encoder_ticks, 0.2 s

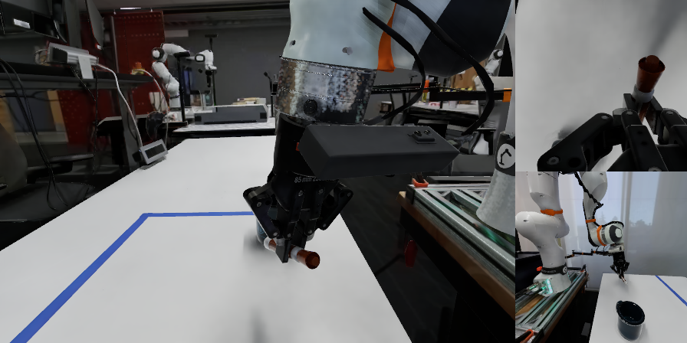R joints -2 5 17 -158 -52 166 127, 374 129 118, 17 -11 -98, 87 48 10, 17. Camera 374 436 310, 11 -95 -28, -99 -11 -4
2023,2110,2243,253,1455,3941,3488,17

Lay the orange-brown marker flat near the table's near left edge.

2105,2226,2233,344,1268,3881,3593,0
